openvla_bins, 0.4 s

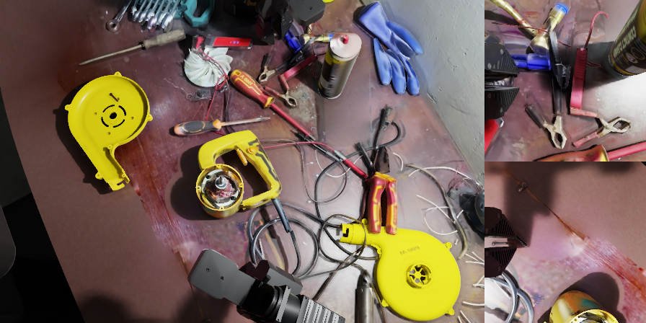R -2 208 708, -28 15 95, 46 -84 27, 12. L 70 -274 883, 10 24 97, -85 53 -4, 18. Camera 778, 0 -31 -95

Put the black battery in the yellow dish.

128 128 128 128 128 128 26 96 124 80 127 135 153 0
